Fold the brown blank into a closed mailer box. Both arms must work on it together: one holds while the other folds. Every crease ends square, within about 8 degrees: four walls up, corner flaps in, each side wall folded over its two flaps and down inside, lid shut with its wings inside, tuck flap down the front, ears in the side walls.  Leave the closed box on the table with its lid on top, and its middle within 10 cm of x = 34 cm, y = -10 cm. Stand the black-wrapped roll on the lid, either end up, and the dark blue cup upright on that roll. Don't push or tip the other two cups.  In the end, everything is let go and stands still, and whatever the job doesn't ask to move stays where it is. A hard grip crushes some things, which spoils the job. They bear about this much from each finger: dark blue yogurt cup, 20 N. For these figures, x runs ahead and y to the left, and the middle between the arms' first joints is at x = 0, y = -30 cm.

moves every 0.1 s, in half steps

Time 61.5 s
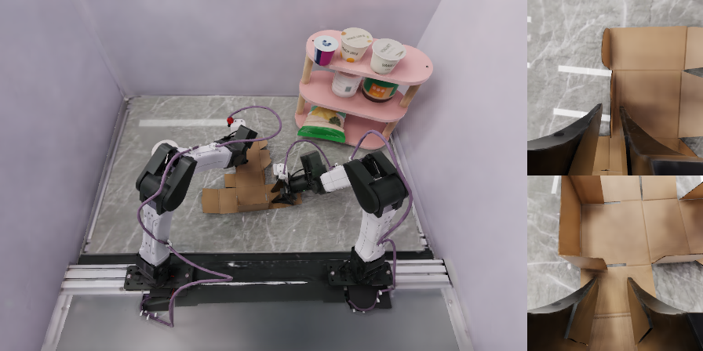C559 R512733366410543493492500600041 L478729409485572568599510512024

R508516495495504492500 L500496500
R508516495495504492500 L500496500
R508516495495504492500 L498496501
R508516495495504492500 L501474502
R508516495495504492500 L503452501
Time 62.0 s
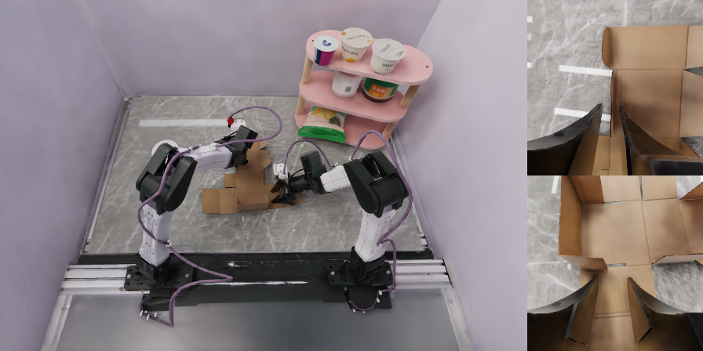C559 R512733366410543493492500600041 L478729409484572567599511512024

R508516495495504492500 L505428504
R508516495495504492500 L509406506
R508516495495504492500 L506424506
R508516495495504492500 L503454501
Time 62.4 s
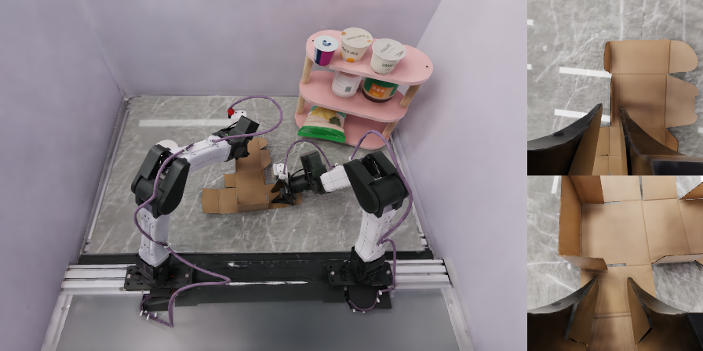C559 R512733366410543493492500600041 L480718410485571569599509512024

R508516495495504492500 L498486497
R508516495495504492500 L497500495
R508516495495504492500
R508516495495504492500 L501496502
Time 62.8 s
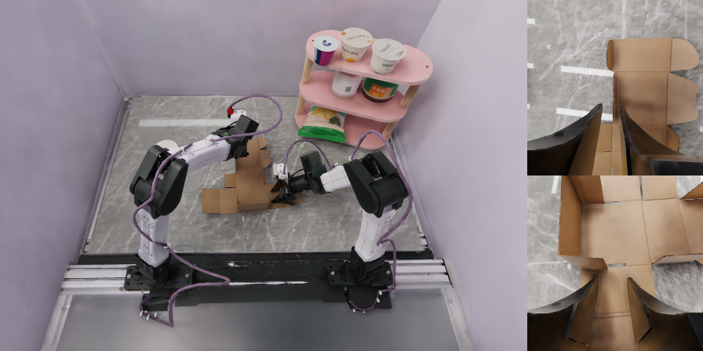C559 R512733366410543493492500600041 L479718409484572568599511512024

R508516495495504492500 L504494502
R508516495495504492500 L505494504
R508516495495504492500 L503494505
R508516495495504492500 L502498503
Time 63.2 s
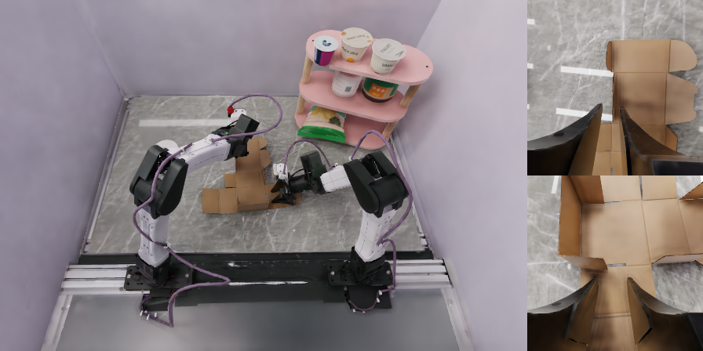C559 R512733366410543493492500600041 L479717410484571568599510512024

R508516495495504492500
R508516495495504492500
R508516495495504492500
R508516495495504492500
R508516495495504492500
R508516495495504492500 L500498486501514497500
R508516495495504492500 L498496471504530495500
R508516495495504492500 L498494456505544492500
R508516495495504492500 L499488451506554491500
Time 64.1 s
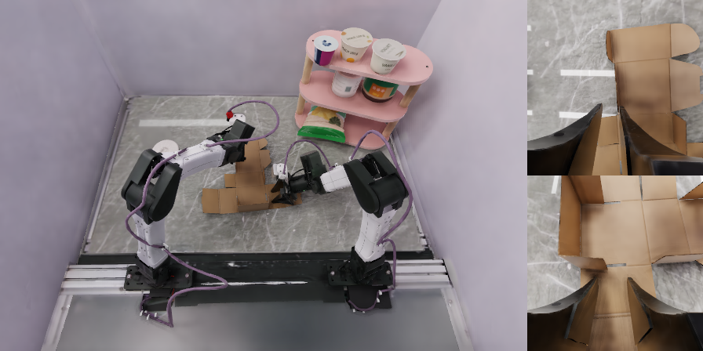C559 R512733366410543493492500600041 L478717404492572569599510501024

R508516495495504492500 L507480460508558490493
R508516495495504492500 L510484463510560489494
R508516495495504492500 L507490462508562490493
R508516495495504492500 L506494458506562491500
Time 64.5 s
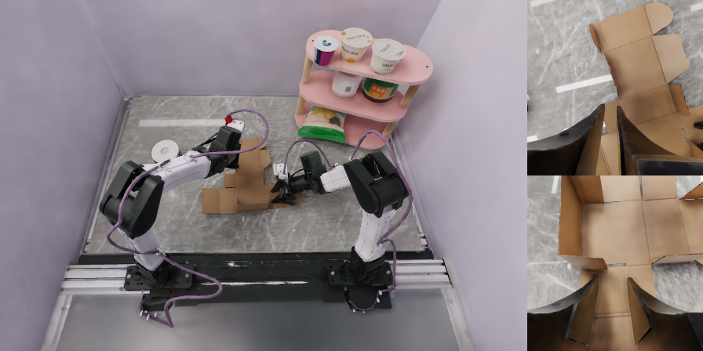C559 R512733366410543493492500600041 L479714396513570570597507476017

R508516495495504492500 L512498456507564488495
R508516495495504492500 L517502456509564487500
R508516495495504492500 L521512455509566487500
R508516495495504492500 L524520456509566487500
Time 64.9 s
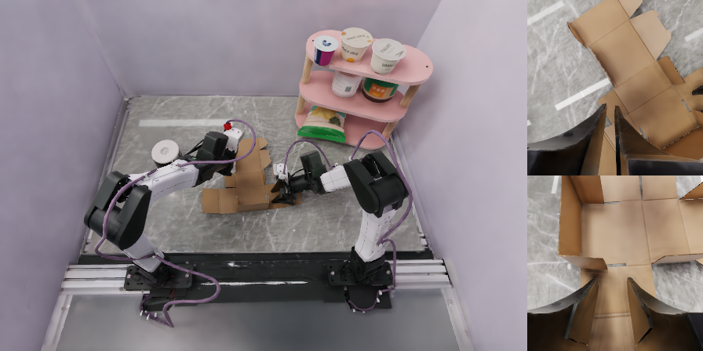C559 R512733366410543493492500600041 L479714389533568566588504452013

R508516495495504492500 L527522457509566485500
R508516495495504492500 L529522456511566484500
R508516495495504492500 L530520455513566482500
R508516495495504492500 L532516453513566482500
